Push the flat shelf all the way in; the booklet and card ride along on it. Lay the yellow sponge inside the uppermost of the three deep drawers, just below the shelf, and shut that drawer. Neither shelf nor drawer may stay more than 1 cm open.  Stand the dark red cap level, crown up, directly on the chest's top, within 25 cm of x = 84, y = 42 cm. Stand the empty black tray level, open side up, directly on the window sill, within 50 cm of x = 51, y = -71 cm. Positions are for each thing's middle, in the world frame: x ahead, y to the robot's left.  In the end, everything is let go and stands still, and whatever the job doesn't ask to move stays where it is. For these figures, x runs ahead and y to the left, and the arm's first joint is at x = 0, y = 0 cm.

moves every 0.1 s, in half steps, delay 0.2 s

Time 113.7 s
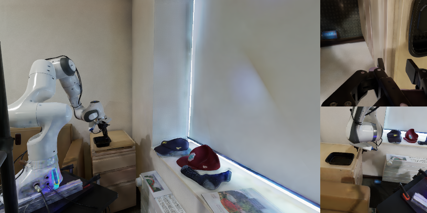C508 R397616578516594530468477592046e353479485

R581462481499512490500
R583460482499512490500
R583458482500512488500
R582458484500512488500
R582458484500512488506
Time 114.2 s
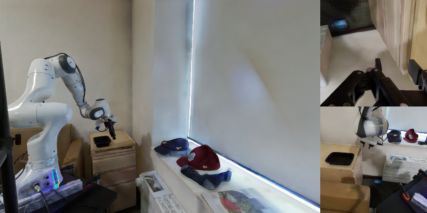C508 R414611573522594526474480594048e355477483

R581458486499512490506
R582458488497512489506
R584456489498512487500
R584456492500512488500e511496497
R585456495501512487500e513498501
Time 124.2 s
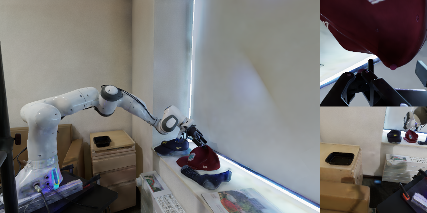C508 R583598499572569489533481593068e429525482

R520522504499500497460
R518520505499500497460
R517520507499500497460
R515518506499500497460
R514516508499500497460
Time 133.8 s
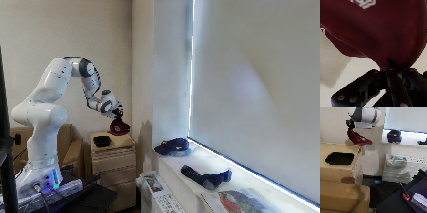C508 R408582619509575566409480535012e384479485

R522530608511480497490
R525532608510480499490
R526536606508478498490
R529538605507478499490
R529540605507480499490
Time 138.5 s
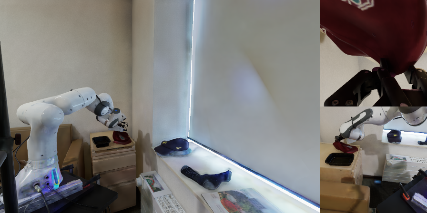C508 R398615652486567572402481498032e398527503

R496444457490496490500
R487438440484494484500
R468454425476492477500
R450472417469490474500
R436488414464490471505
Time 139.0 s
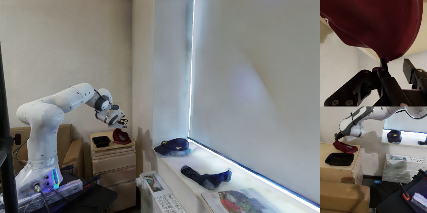C508 R397607649488571570401487497032e395517502

R428498415465490469505
R427500416465488469506
R427504416465488469500
R429506417463486468500
R431508418464486466500
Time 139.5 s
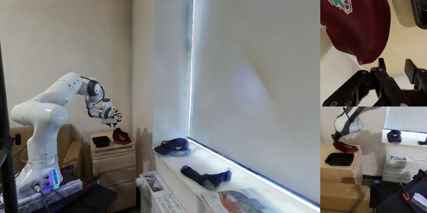C508 R384605637499584554400504491039e380501501

R430512420464486466500
R427516421463484468500
R428524424465484469505
R428528428464482471505
R430534429464482471500
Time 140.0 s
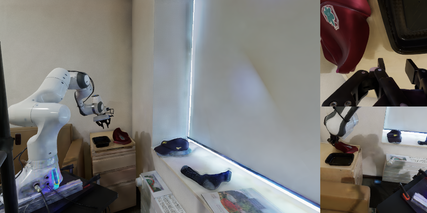C508 R372606625513593535404521482041e365494498

R429540433464482471500
R432544442464482471500
R434546450464482473500
R451540473475486479500
R460544482477486483500
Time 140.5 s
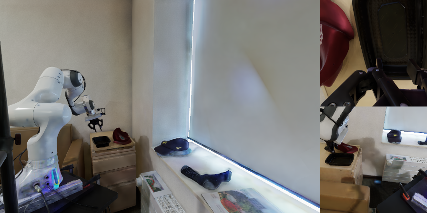C508 R360611612526595515410530468044e355494497

R466546488479488484500
R467548489481488485500
R466544491483486486500
R467540493484486487500
R471536495485488490500
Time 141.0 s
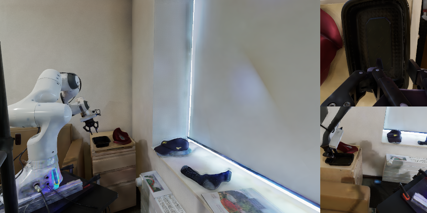C508 R354615607534594506414533462044e350498498

R474532497487488490500
R478530499489488491500
R478530499488488493500
R477532496488488493500
R478528499490488494500
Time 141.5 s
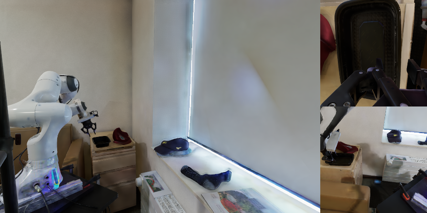C508 R351618605537593501416534459044e347502499

R481526501491488495500
R485522503493488496500
R488520505493488496500
R489520503493488496500
R489518503495492497500
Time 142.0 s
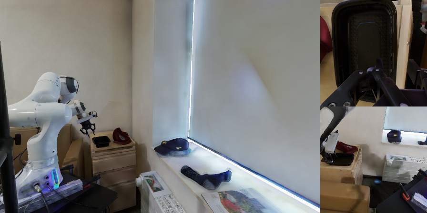C508 R350619604539592499417535457044e346504500

R489516503496494500500
R492508502
R496502503
hold
R501496498
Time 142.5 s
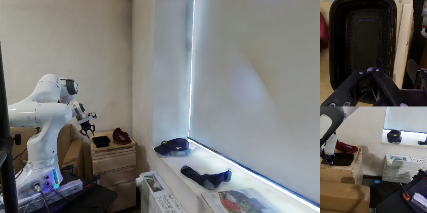C508 R349622605541591499420535452044e345507500

hold
R500500496
R500498496
R500498496
R500498496
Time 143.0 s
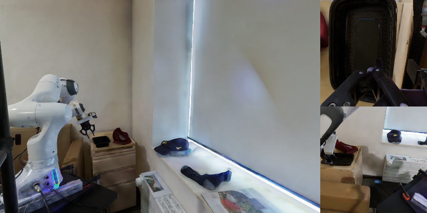C508 R349622605540592499419535452044e345507501

R499496497
R499496497
R499496497
R499496497
R502498497
R502498497
R502500497
R502500497
R502500497
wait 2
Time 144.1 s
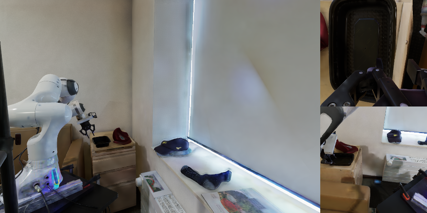C508 R348621605540592498419534452044e345507501

hold
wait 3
R509524500
R518544501
R517544503
R520554509
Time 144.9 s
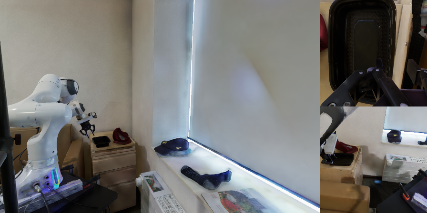C508 R349622603540592497419534452044e346507501

R517556514504500500500
R516554516
R514548517
R512542516
R511536517
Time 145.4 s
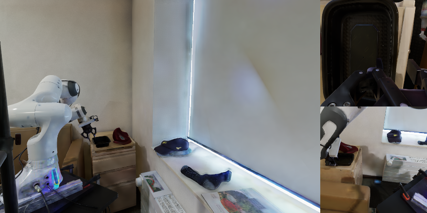C508 R353630602539592497419533452044e347509502

R510534519
R510532519
R507528520
R507526520
R507526520
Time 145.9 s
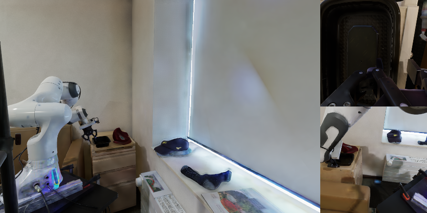C508 R354633602539592496419533452044e347511503

R506524522
R506522522
R506518522505500498460
R505516524505500498460
R504514523505500498460
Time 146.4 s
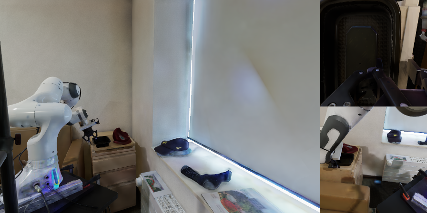C508 R355635602539592496418533452040e347512503

R504514523505500498471
R503514520505500498481
R500512516504500497489
R500512509503500499489
R498512503501500498489
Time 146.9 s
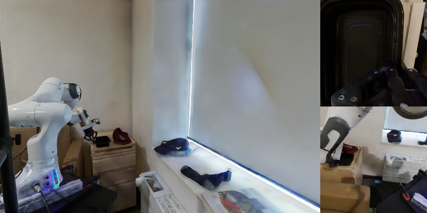C508 R355636604539592498419534453011e348514503

R497512498
R497512496
R497512494
R497512494
R497512494
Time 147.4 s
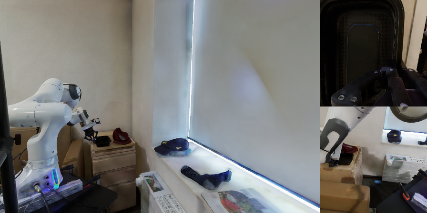C508 R356636605540592499419535453011e347514503

R497512494
R498512492
R498512492
R496512491
R496510491
R496510491
R496510491
R496486491
R497462489
R497434480
R498408471
R500390450
R504384427
R521382395494502499490
R540384371494502499490
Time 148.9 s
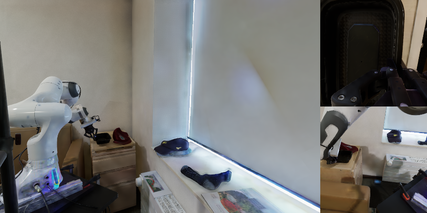C508 R355626607540592502419536454011e348507501

R536410385493502501490
R549430390495502502490
R557448397
R566458402
R574462404
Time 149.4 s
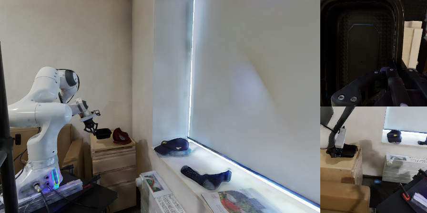C508 R362613595541591500419536454011e350491493

R577462406
R578460408
R578460408497500505490
R576460407
R575462409
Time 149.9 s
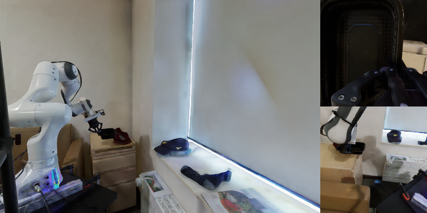C508 R378610585542591499419537455011e354482488

R573462410
R572464412497498505490
R570464411497498505490
R569464413499498506490
R571464413499496506490
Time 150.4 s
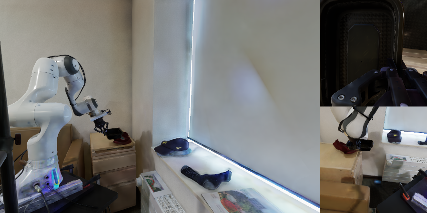C508 R394606575542591498418537456011e360475482

R568466414499496506490
R568466414499498506490
R565466415
R564466417
R563466419500496504490
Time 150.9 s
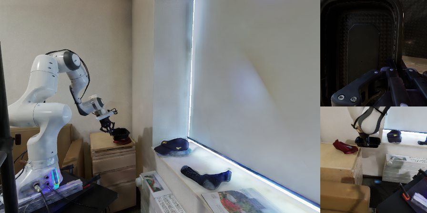C508 R411603565542591497418537456011e366470477

R563468419500496504490
R563468419501498507490e542460432
R562470418501498507490e542462432
R562468420501498507490
R559468423501496507490
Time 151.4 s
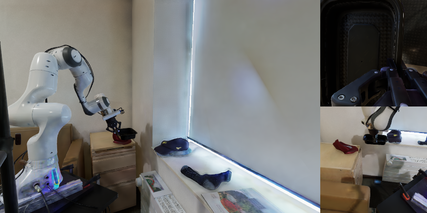C508 R427600555542591497418537457011e371466471

R556468424501496507490
R555470425502496505490
R558470425502498505490
R558472425502498505490
R559472427502496505490
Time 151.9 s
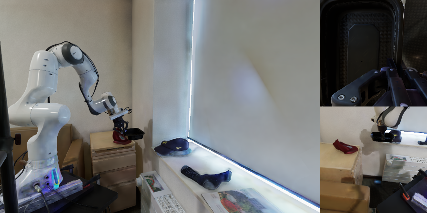C508 R443597545542591496417536457011e377463466

R559472427502496505490
R558472429502496505490
R555472430502498505490
R554472432502498505490
R554474432502498505490
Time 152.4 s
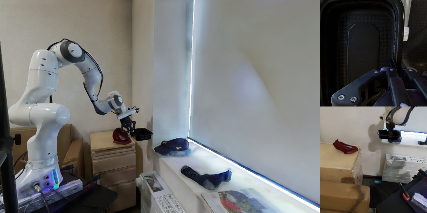C508 R459594535542591496417536457011e381462462

R555474434503496506490
R555476434503498506490
R555478437503498506490
R555480441503500506490
R558480445505500507490
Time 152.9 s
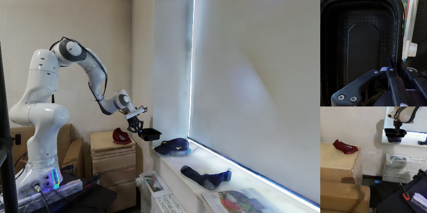C508 R475591525543590495418537457011e385461459

R560482449505500507490
R566484452503500506490
R569490454
R572494457
R573498458
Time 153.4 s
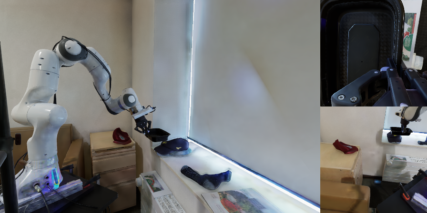C508 R489588515541591496417536458011e390462458

R574500461503502504490
R575502464
R575504468
R577506469
R577506469504502505490
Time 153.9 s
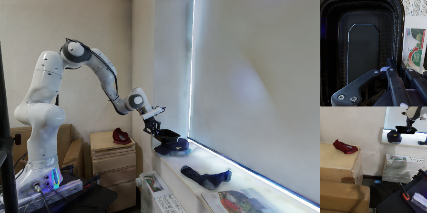C508 R505587506541591495416536459011e396465459

R578508470504502505490
R580508471
R581508474
R581510474503502504490
R583510475503502504490
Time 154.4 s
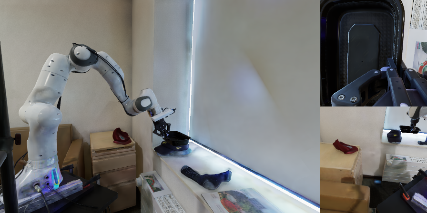C508 R522589498541591494416536460011e405470461

R582512477503504506490
R580512476503504506490
R581512474503504506490
R583510475503504506490
R582510477503502506490
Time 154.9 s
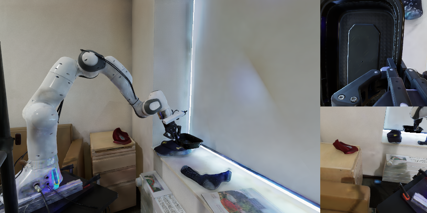C508 R539591491542590493415537462011e415477462

R583510478503502506490
R583512478505502507490
R582518479505504507490
R580522480505504507490
R564540488505502507490
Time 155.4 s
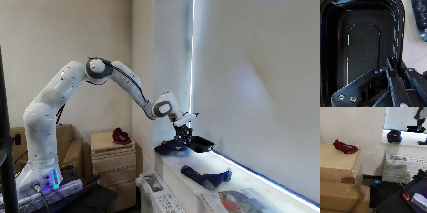C508 R555593484542590492414536463011e425486461

R549556495505502507490
R528570504505500507490
R513576510506500506490
R504572514506500506490
R501562514507500504490
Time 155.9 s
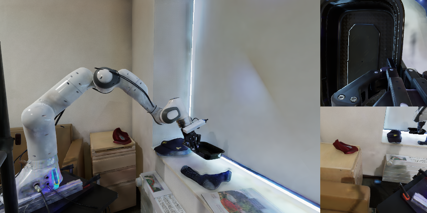C508 R564604480540591490413535464011e433497460

R502548513508500502490
R503538511508500502490
R501530510508502502490
R501524510508502502490
R501518510509502500490
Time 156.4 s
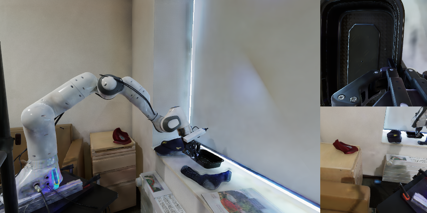C508 R564616481540591490414533463011e437505462

R501514510511502501490
R500512509511504501490
R500508509510504503490
R500508509508504502490
R497510510508502502490
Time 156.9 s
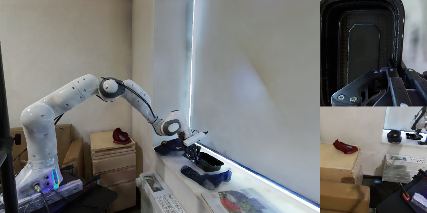C508 R565620481540591491414534463011e438508462

R495512509508502502490
R493510508508504502490
R492508507507504504490
R492506507507504504490
R492506507507504504490
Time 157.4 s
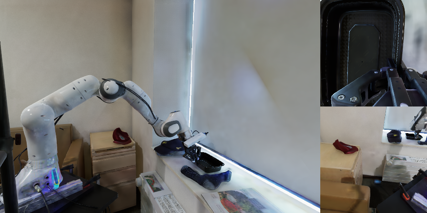C508 R566621482541591491414535462011e438509462

R490506506507504504490
R491504504507502504490
R491504504505502503490
R491504504
R490504501
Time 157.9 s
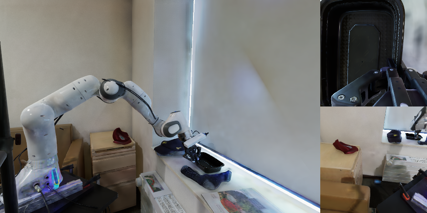C508 R566621482540591493413536465011e439509461

R490504501
R490504501
R490502501501498503529
R490502501501498503529
R490502501501498503528
R495496497499498502518
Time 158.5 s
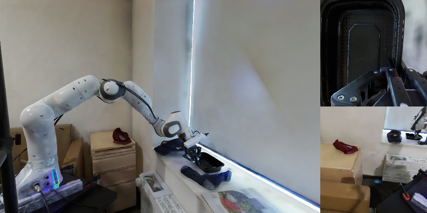C508 R565622483540592494413535466022e439509461

R501490494497498501508
R503488495
R503488495
R502488497
R501490498
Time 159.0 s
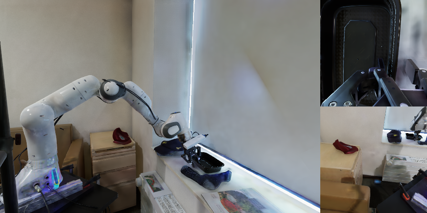C508 R564623483539592494413534465040e439509461

R499492497
R499496497
hold
R488480500
R480460503
